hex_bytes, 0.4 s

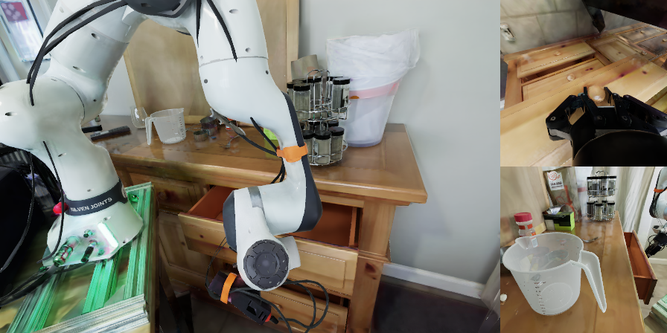R -46 539 489, -12 71 70, -81 -48 35, 43. Camera 350, -5 46 89, 100 10 0

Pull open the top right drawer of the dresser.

94380671A800800800C3E
